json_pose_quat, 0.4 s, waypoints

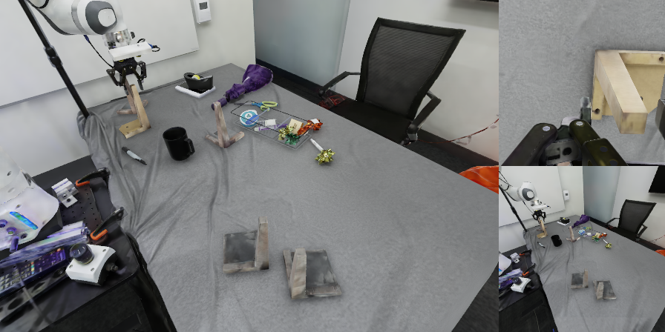R 427 340 179, -5 -1 -100, -100 -8 5, 56. Camera 263 -713 611, 40 62 -68, 81 -59 -6
{"arm": {"position": [0.427, 0.340, 0.179], "rotation": [0.020, 0.734, -0.678, -0.017], "gripper": 0.056}}

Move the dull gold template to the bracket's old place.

{"arm": {"position": [0.426, 0.341, 0.179], "rotation": [0.020, 0.734, -0.678, -0.018], "gripper": 0.052}}
